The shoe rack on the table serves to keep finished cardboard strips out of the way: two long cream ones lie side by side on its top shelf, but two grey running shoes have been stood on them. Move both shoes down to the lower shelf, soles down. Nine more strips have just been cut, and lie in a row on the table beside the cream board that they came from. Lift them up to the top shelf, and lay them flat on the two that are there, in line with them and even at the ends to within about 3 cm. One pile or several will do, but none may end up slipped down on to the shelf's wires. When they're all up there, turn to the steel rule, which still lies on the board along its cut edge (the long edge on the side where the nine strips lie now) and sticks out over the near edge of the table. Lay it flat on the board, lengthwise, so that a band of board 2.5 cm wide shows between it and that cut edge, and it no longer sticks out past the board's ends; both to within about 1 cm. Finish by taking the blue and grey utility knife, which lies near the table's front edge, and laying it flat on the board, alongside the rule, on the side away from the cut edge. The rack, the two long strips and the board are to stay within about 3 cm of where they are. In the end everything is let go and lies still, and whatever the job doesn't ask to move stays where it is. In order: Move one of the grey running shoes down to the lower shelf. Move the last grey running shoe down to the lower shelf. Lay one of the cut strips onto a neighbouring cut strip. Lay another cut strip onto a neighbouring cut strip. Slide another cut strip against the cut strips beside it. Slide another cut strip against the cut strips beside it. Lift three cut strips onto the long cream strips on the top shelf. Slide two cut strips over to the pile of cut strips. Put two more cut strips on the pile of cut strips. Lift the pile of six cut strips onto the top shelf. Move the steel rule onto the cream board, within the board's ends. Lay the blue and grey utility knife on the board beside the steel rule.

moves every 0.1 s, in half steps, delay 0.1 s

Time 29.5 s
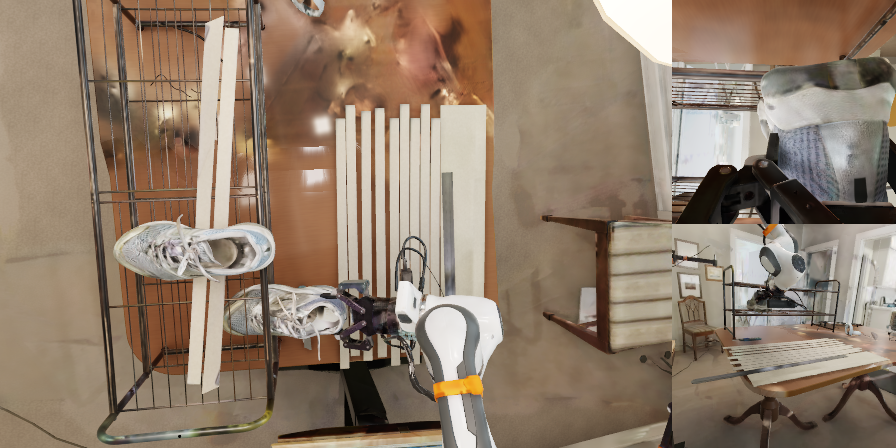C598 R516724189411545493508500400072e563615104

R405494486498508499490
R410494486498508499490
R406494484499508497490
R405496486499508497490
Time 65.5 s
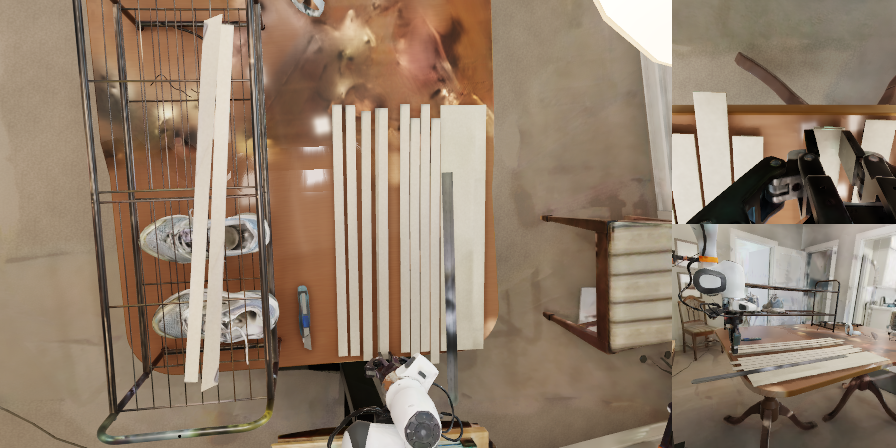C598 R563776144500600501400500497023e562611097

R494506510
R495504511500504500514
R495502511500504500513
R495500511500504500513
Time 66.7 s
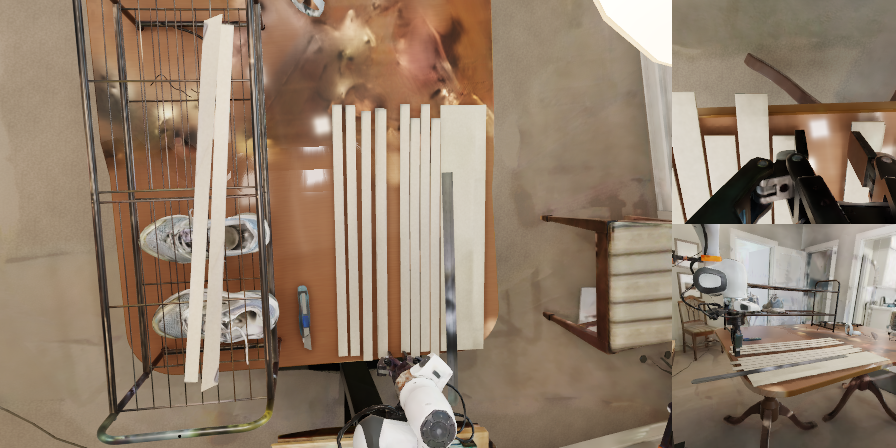C598 R573776144501600502400501501037e566611097

R563484467496492502500
R547486470496492502500
R535486475497492501500
R521486478499494502500
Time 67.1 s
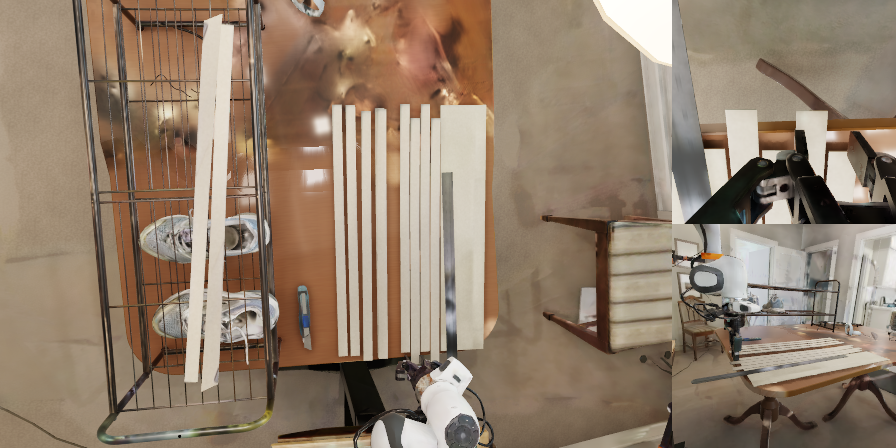C598 R583776141501600501400501500037e571611096

R510494480499494502500
R505500484499494502500
R500502488499494502500
R499506490499494502500
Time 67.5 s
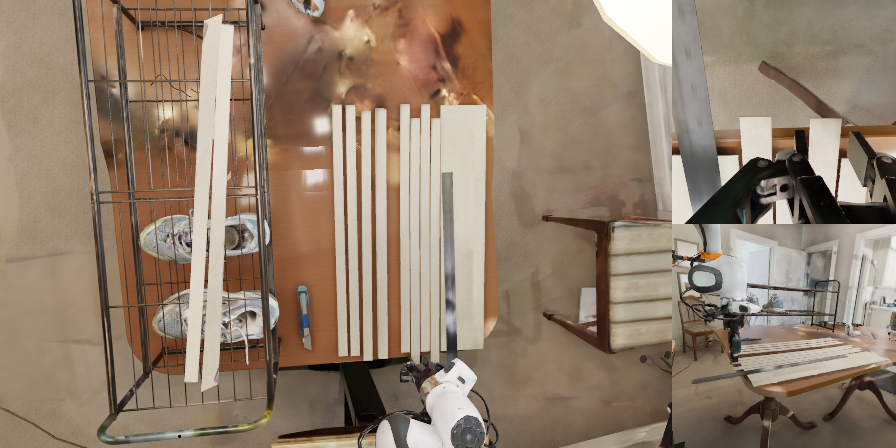C598 R586776140500600500400500500037e572611096

R499510490
R501512491e498508515
R503512492e495508516
R502510497
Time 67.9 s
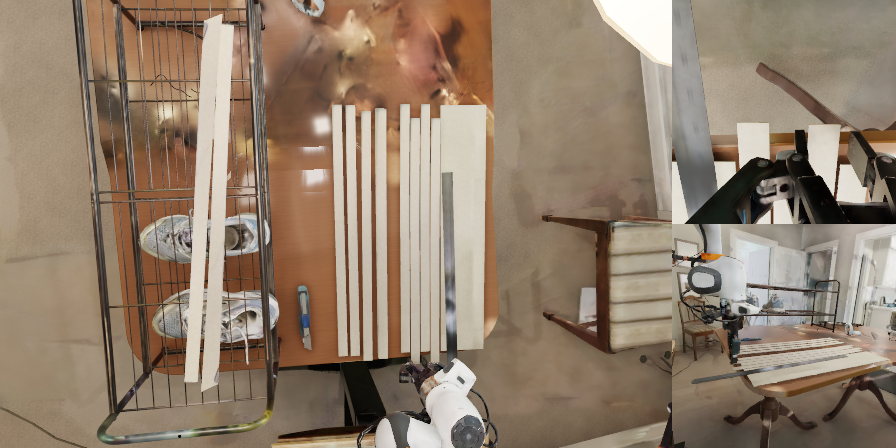C598 R585777139500600500400500500037e573611097

R500508500
R499506502
R499504502
hold
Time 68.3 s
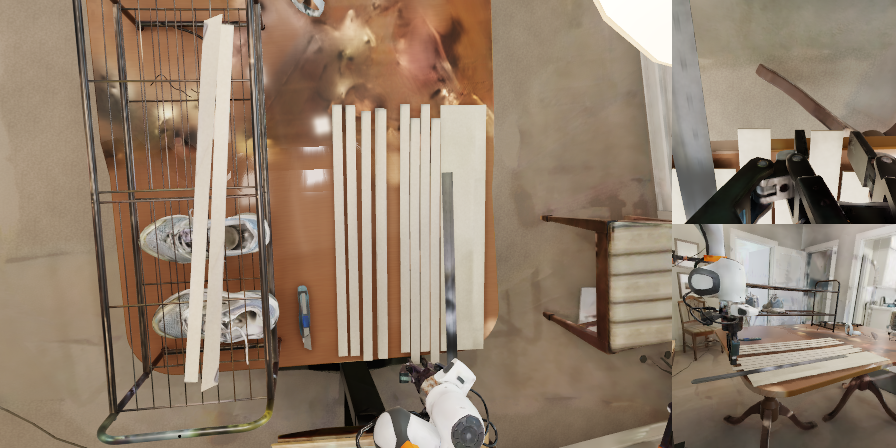C598 R586778139500600500400500499037e572612098

R499502502
hold
hold
hold
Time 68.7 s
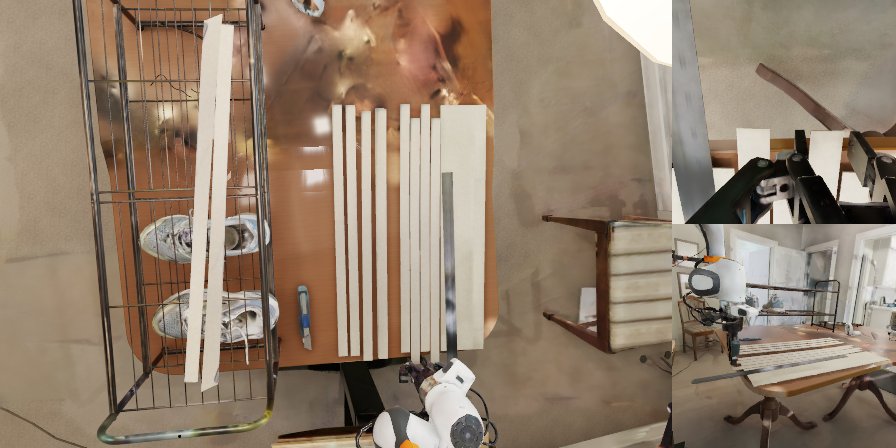C598 R585778139500600500400500498037e572612099

hold
hold
hold
R500500500500500500463
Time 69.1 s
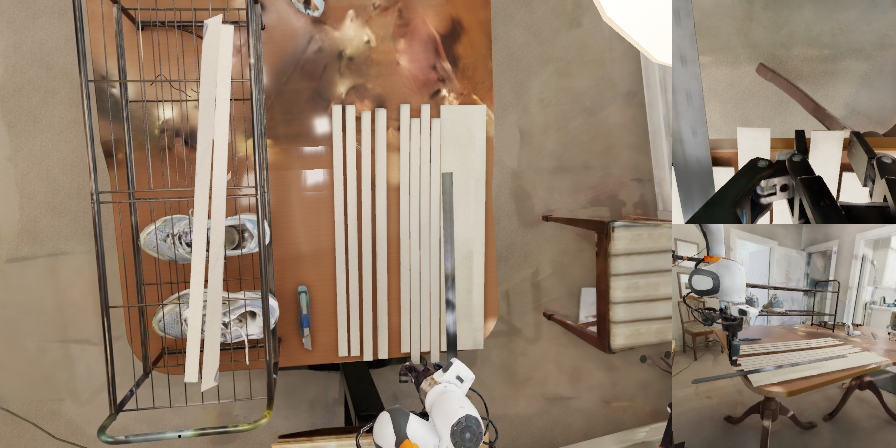C598 R585779139500600500400500497037e572612099

R500500500500500500463
R500500500500500500466
R500500500500500500476
R500494500500500500476
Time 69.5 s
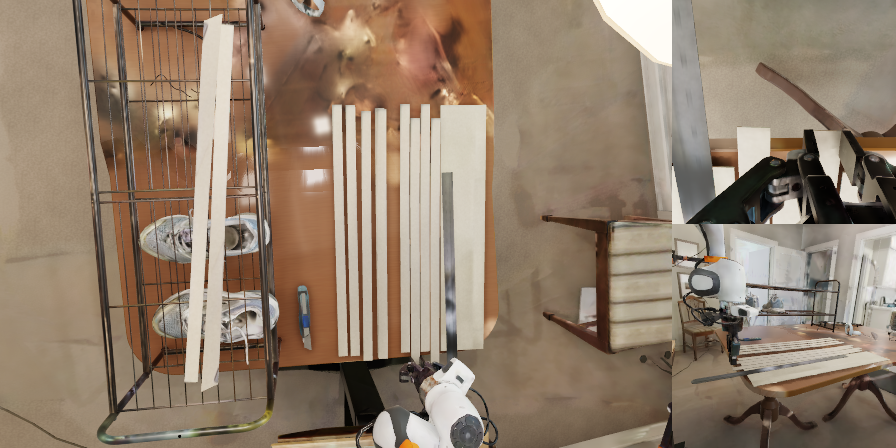C598 R585779139500600500400500497024e572612099

R500486500500500500476
R500476500
R500464500503500499490
R490466508
R481470512
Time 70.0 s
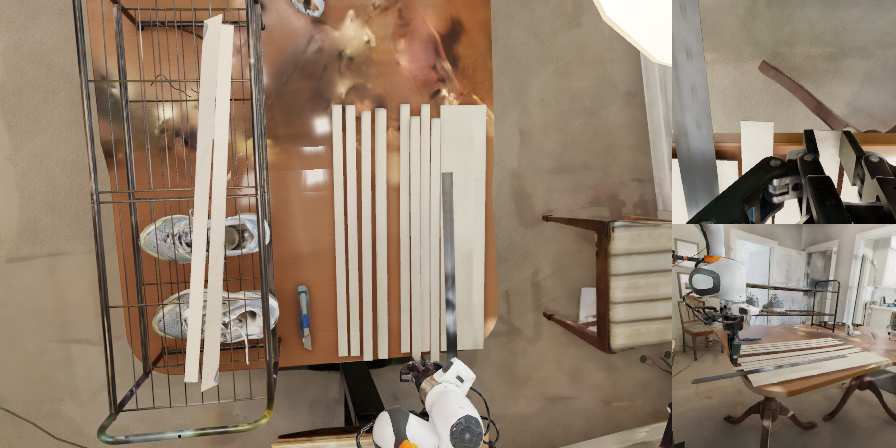C598 R586777140501600501400501496024e571612098

R474478515
R472484518
R472488522498504503490
R474490526496506502490
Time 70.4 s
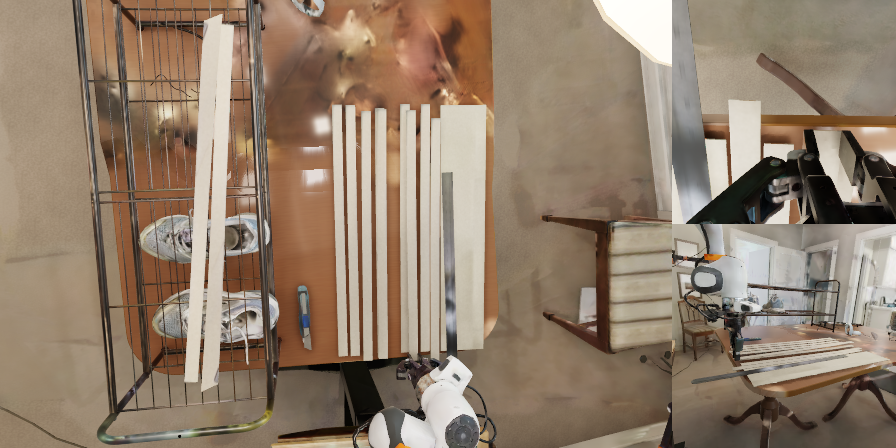C598 R583776143501600503400501496024e569611097

R476492527496506502490
R478494528497506501490
R485502517
R494508506
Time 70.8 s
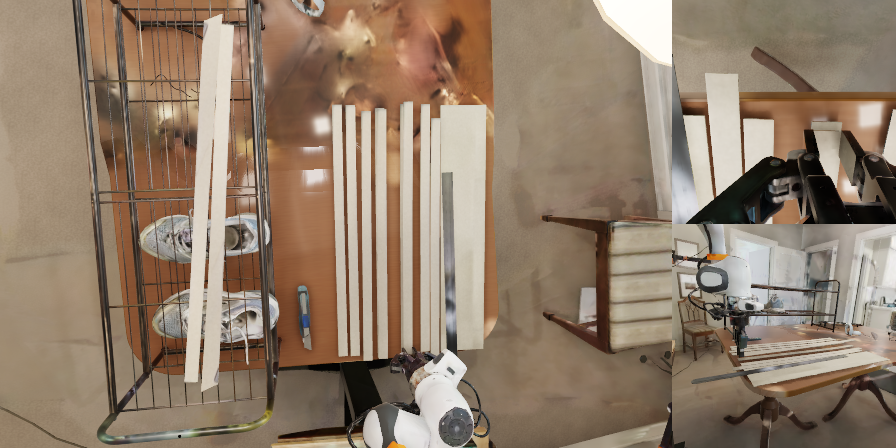C598 R579774148500600503400500497024e567611097

R501514498
R502514497
R503512499
R502510501
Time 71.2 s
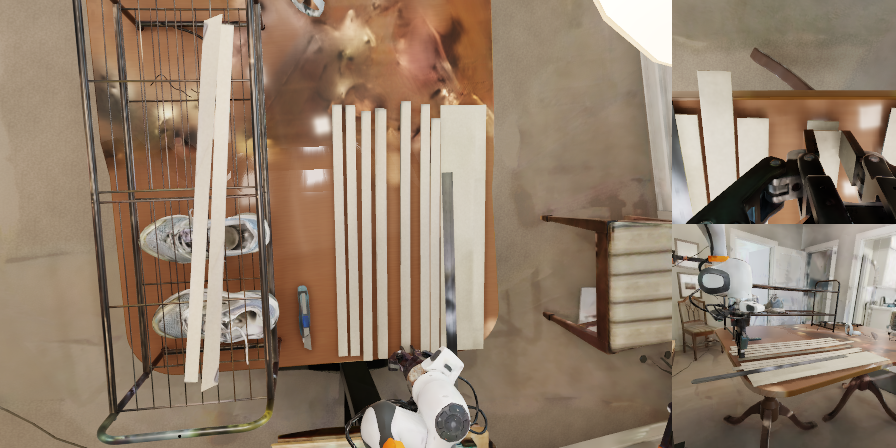C598 R578776148501600502400501497024e566612099

R503506502
R503504502
R504502500499504502514
R504500500499504502513
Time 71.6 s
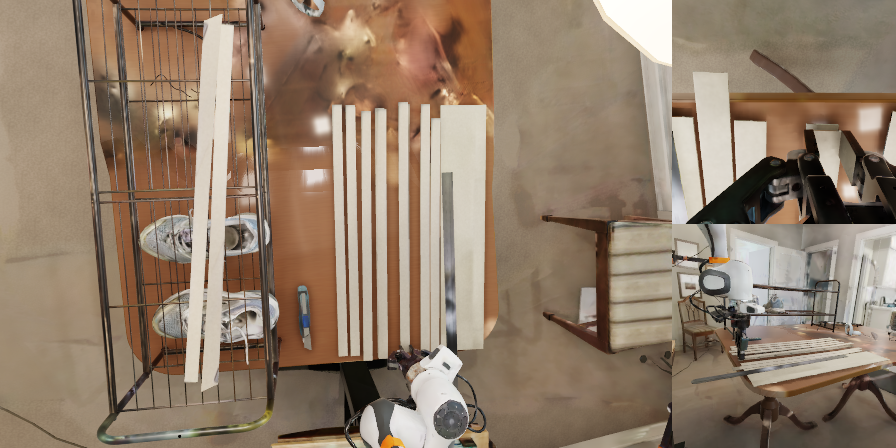C598 R578777148501600501400501497024e566613100

R506498501500504500513
R504498500500504500507
R515484495
R525472490
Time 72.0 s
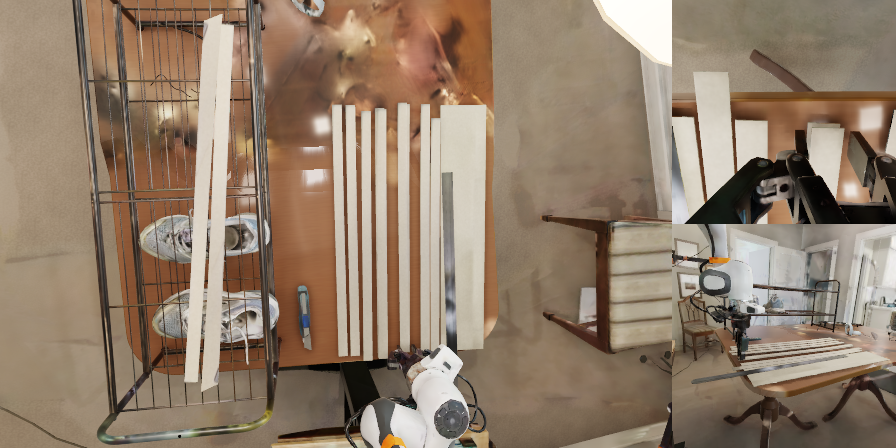C598 R578777148501600501400501498037e566613100

R550472477
R567474464499498502500
R568480455
R571484450496494502500
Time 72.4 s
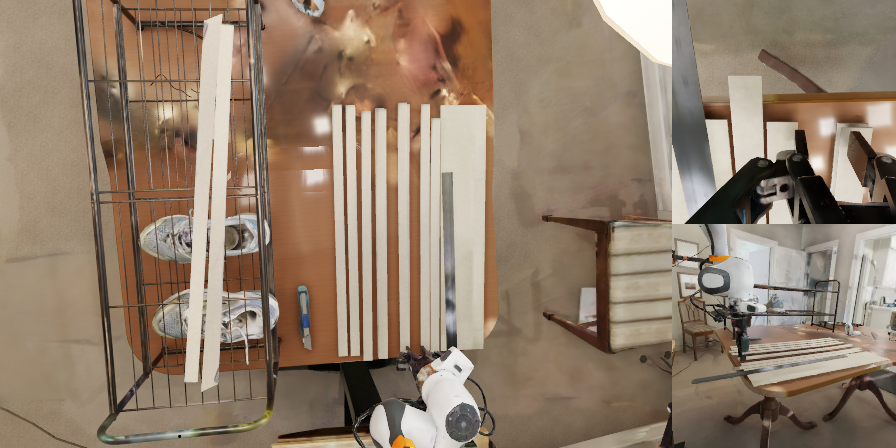C598 R585776147502600502400502500037e569612098

R562486454496494502500
R552486459496494502500
R541486464496494502500
R532486468498494503500
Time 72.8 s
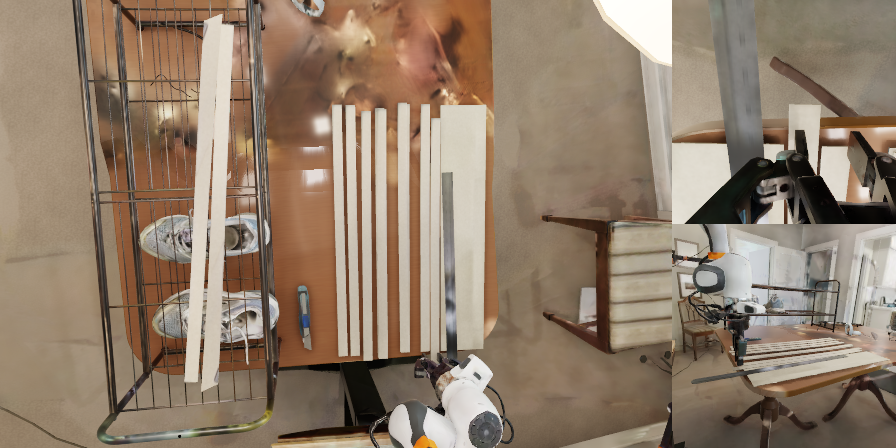C598 R596776142502600501400502500037e573611097

R518486476498494503500
R507494481498494503500e499494487
R498500485498494503500
R494502487498496503500
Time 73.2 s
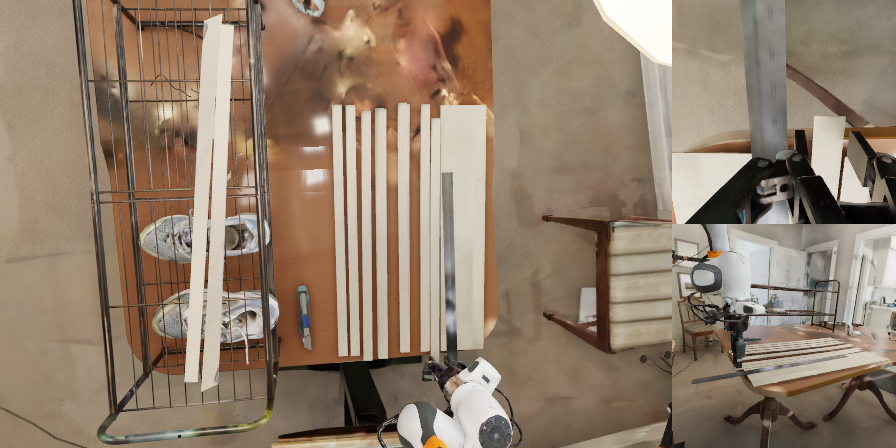C598 R600775140502600501400502499037e575611096

R490508489
R489514491
R491514492
R497514493
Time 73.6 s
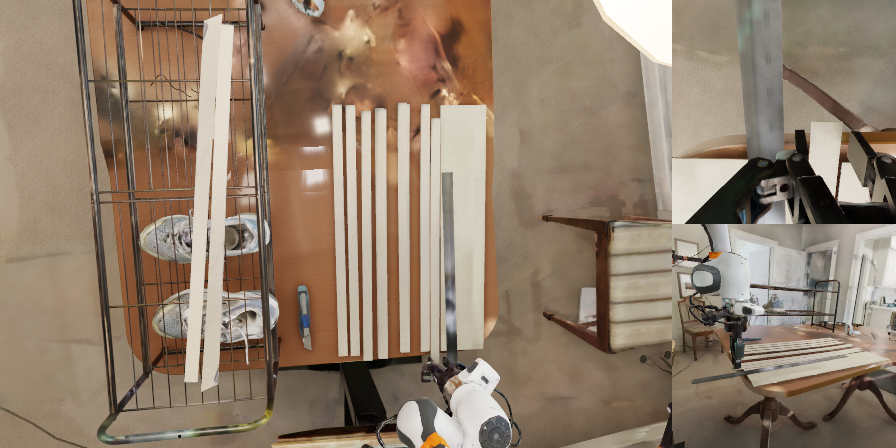C598 R599776139501600500400501499037e575612097

R502510497
R504508500
R504506500
R504504500
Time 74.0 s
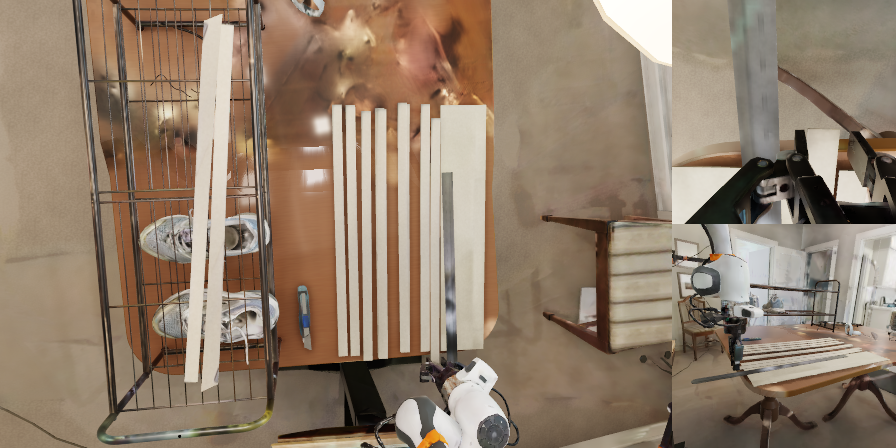C598 R598778139500600500400500499037e576613098

R503504499
R503504499
hold
hold
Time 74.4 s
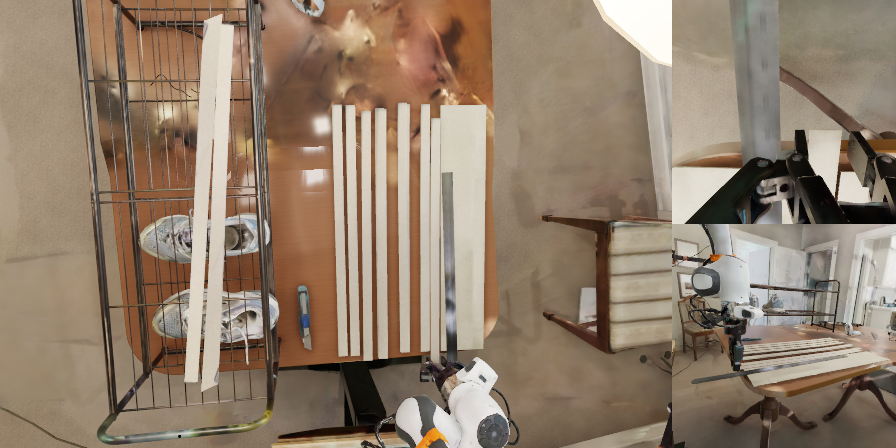C598 R599778139500600500400500498037e576613099

hold
hold
hold
hold
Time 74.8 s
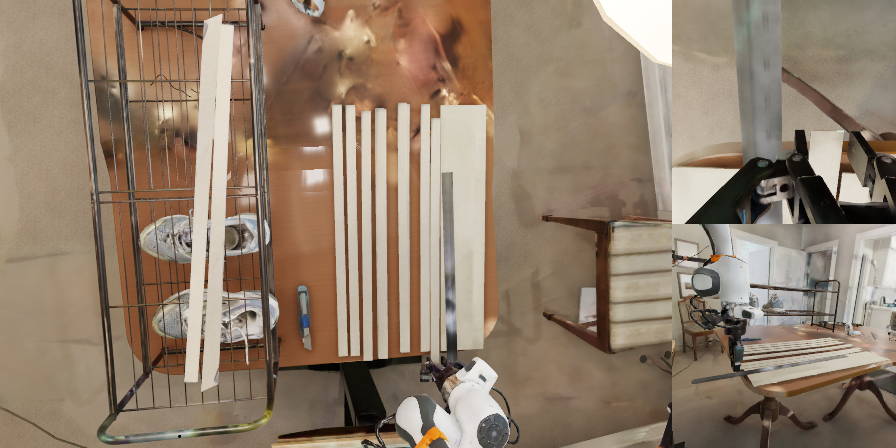C598 R599779139500600500400500497037e576613099

R500500500500500500463
R500500500500500500463
R500500500500500500466
R500500500500500500476
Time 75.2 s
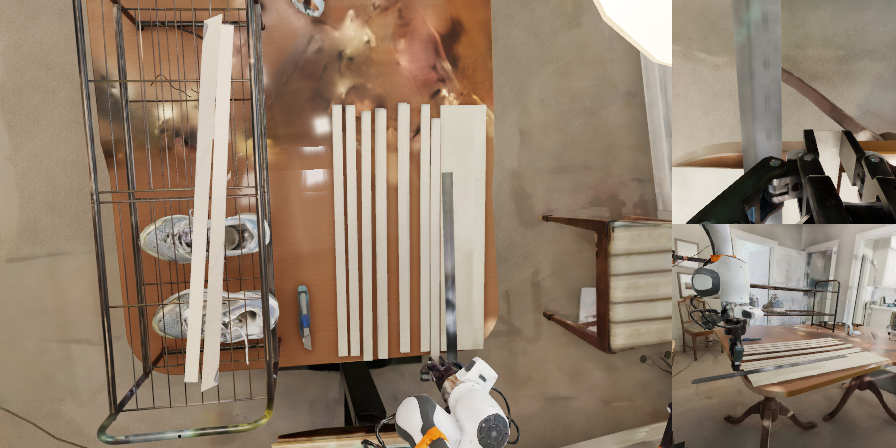C598 R599779139500600500400500497024e576613099

R500492500500500500476
R500486500500500500476
R500474500
R500464500503498499490
R487466509
R476470516502500504490
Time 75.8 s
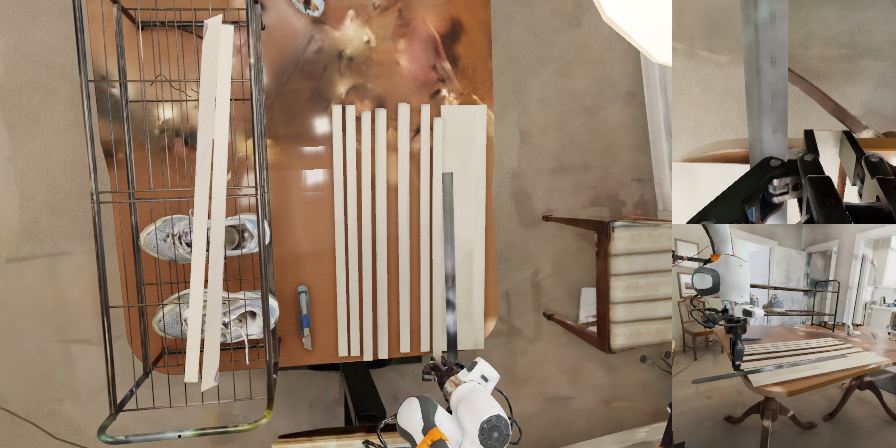C598 R600777140501600501400502497024e576613099

R465478518
R463484522
R462488526
R460490529
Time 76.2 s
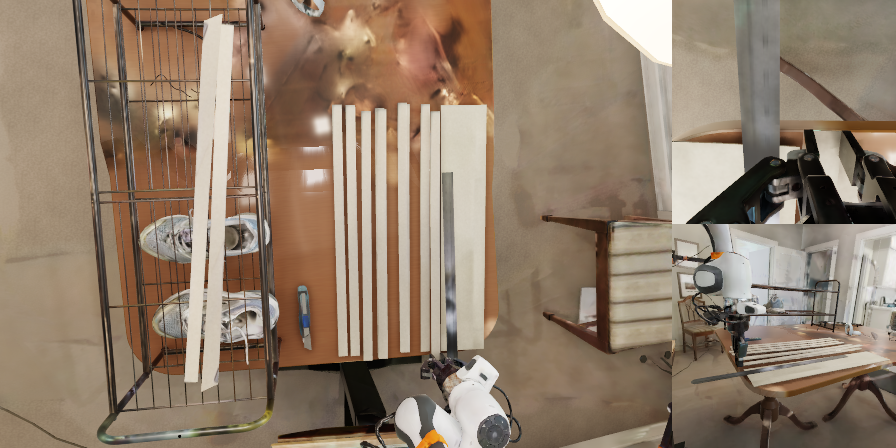C598 R598776143501600502400501496024e574612097

R462492531496504502490
R465494530
R476500520
R485508509
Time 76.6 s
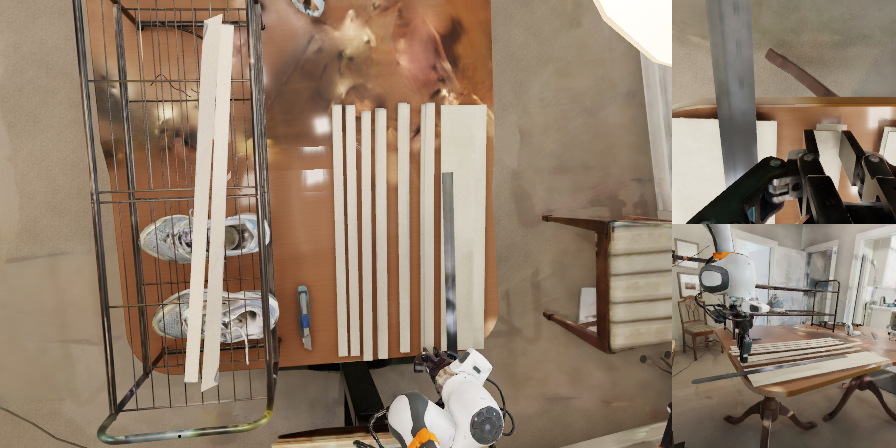C598 R593775148500600503400500497024e572612098

R494512499
R495514497
R496512500
R494510501
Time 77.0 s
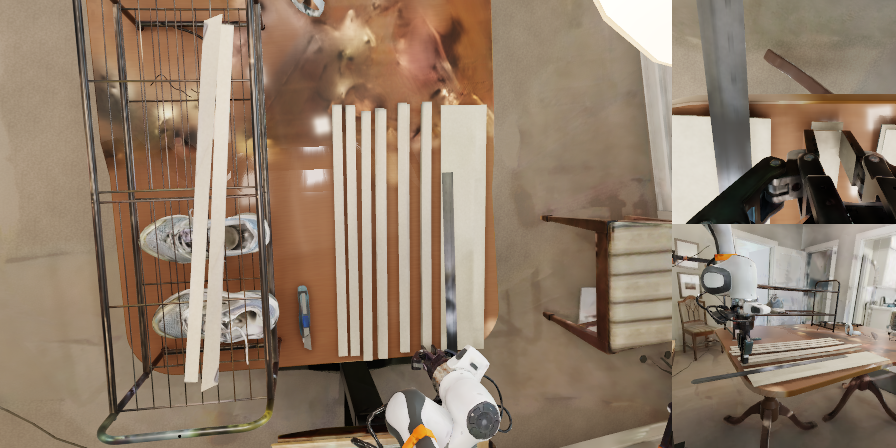C598 R592776148500600502400500497024e571613099

R494506501
R496504502
R497502501500504500516
R498500503500504500516
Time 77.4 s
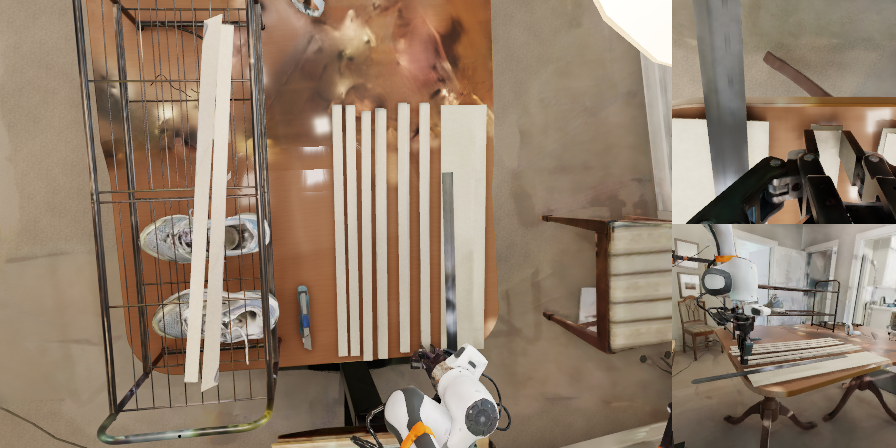C598 R592777148500600501400500496024e571613101

R498498503500504500516
R497498501500504500510
R487486513
R478474524
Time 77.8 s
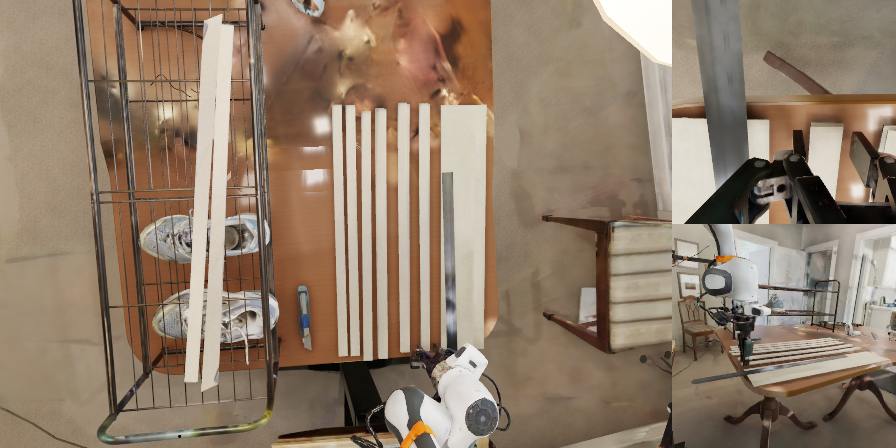C598 R592777149500600501400500498040e571613101

R461474547
R446478560
R440486566499498502500
R440492569
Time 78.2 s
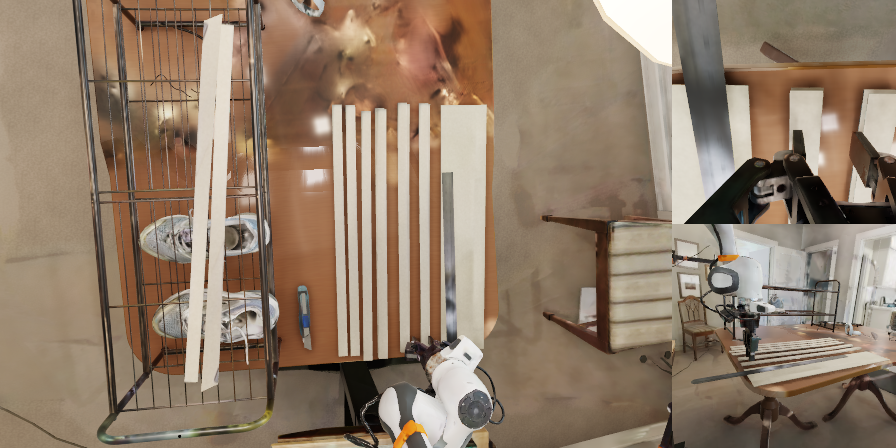C598 R587775156500600503400500499040e568613101

R445500569
R449506570497498498500
R450508572497496498534
R450510572497496498534
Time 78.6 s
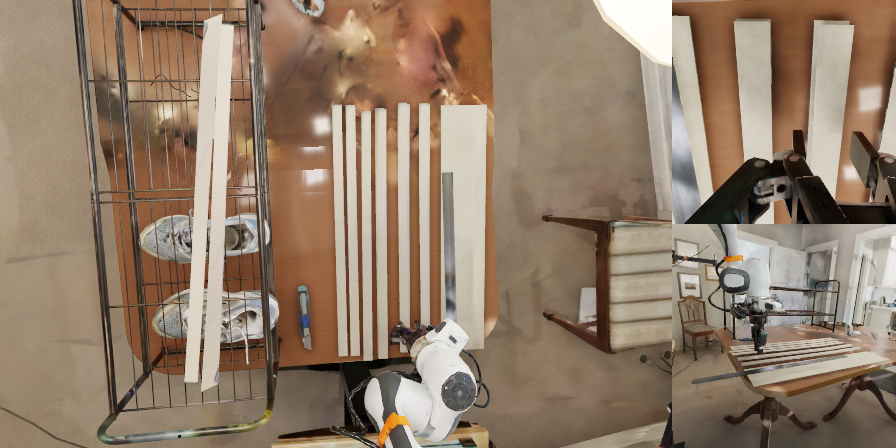C598 R577773167499600504400499499041e564615103

R452510574495498497531
R452510574495498497522
R451508575495498497513
R453508575496496495500
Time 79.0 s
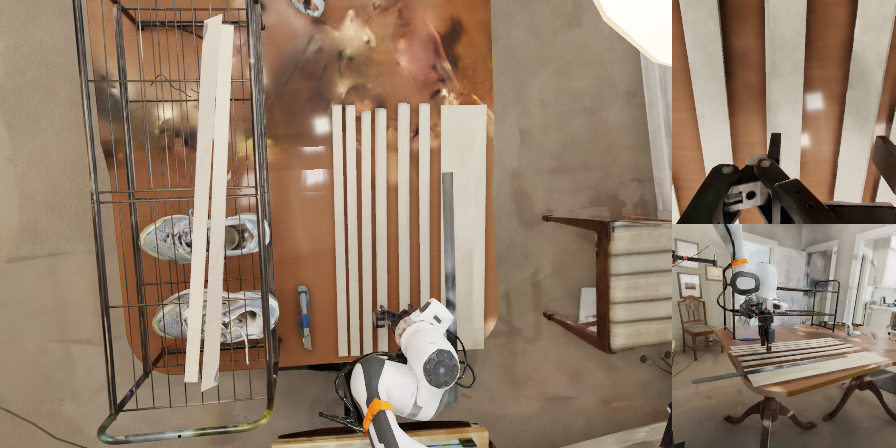C598 R568774179498600505400498499072e560618108

R457508572496496495500
R462508564496498495500
R469508556496498495500
R476506546496498495500
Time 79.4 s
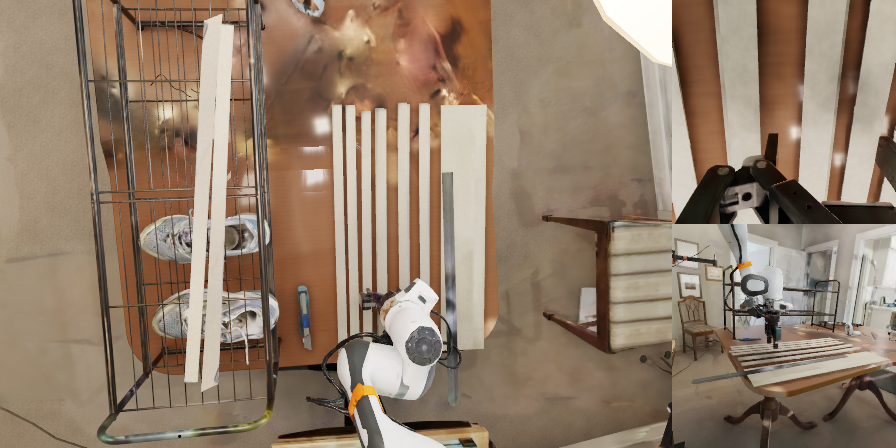C598 R560775189498600505400498498074e556622112

R484506537496498495500
R492504524496496495500
R500510512494496494500
R505514503494498494500
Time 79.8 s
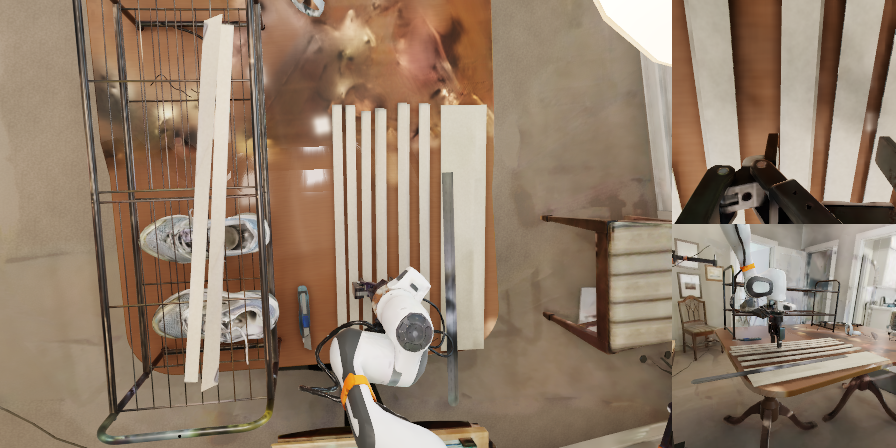C598 R556776195498600506400498498074e554625115

R506512499494498494500
R507514497496498495500
R506514499496496495500
R506512499498496496500
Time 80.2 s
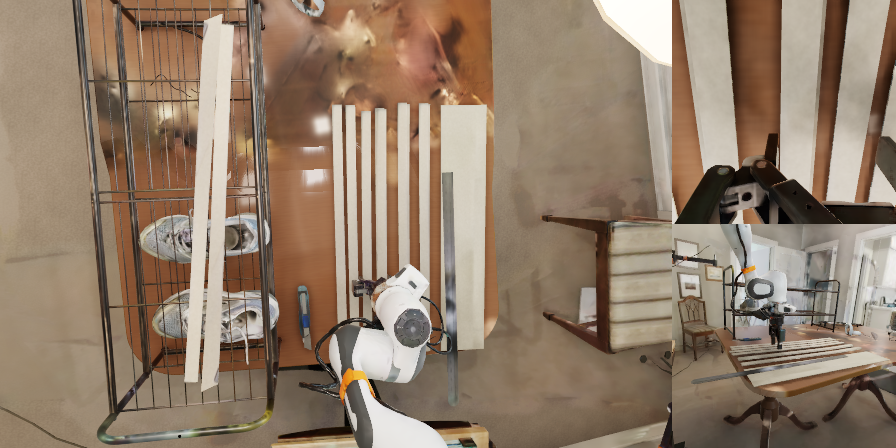C598 R556778195498600505400499499074e553627116

R504510500
R504508500
R503506502
R503504502
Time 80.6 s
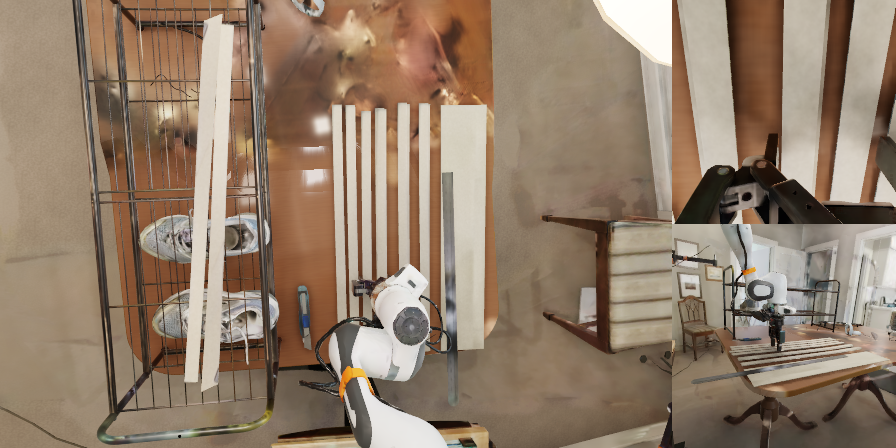C598 R557779195499600504400499498074e553628117

R502504504
R502504504
R502504504
R502502504
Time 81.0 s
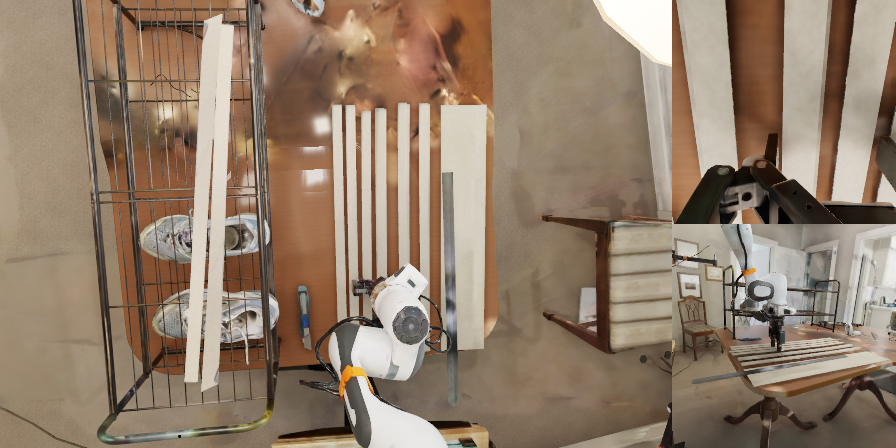C598 R557780195499600504400499498074e553628117

R501502503
hold
hold
hold
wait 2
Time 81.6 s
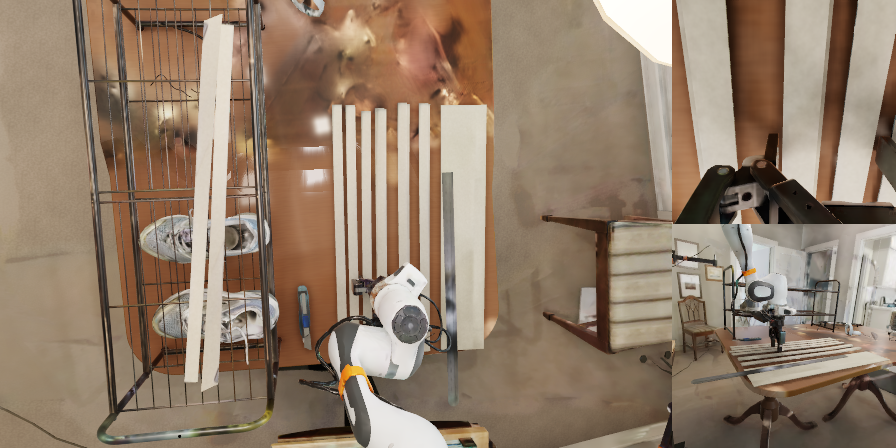C598 R557780195499600504400499498074e553629118

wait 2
R504500498
R504500498
R504496498
R503490499
